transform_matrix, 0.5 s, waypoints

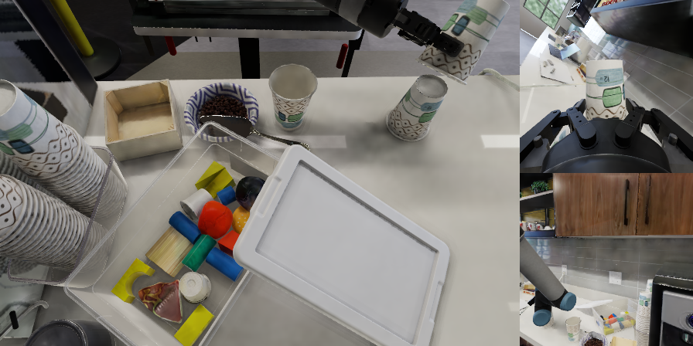R 438 323 197, 64 76 -5, 61 -47 64, 79. Camera 848 20 579, -45 -1 -89, 0 100 -1
matrix: -0.466 0.608 0.643 0.438 0.446 -0.466 0.764 0.323 0.764 0.643 -0.054 0.197; gripper: 0.079

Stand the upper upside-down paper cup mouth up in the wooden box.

matrix: -0.757 -0.131 0.640 0.439 0.618 0.174 0.767 0.323 -0.212 0.976 -0.051 0.201
